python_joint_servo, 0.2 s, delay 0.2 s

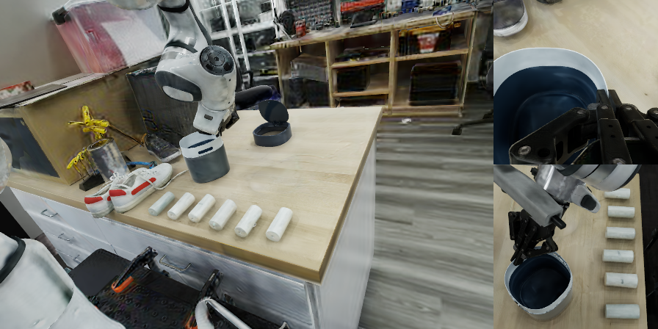R joints -38 28 48 -127 80 168 53, 614 125 120, 46 55 -70, 77 -64 0, 5. Camera -21 -418 433, 71 52 -48, 48 -85 -22
arm.servo_j([-0.665, 0.484, 0.837, -2.219, 1.398, 2.931, 0.920])
arm.gripper.move(0.005)

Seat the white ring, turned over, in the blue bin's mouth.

arm.servo_j([-0.692, 0.510, 0.867, -2.207, 1.433, 2.945, 0.879])
arm.gripper.move(0.034)
